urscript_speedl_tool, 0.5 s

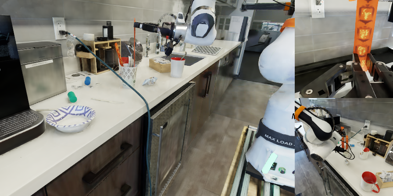R -45 35 918, -99 -11 6, -6 4 -100, 17. Camera 343, 2 39 92, 100 -5 0

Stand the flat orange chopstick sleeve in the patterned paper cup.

speedl(in_tool([0.004, -0.001, 0.006, -0.02, -0.07, 0.00]), a=5)
rq_move(255)
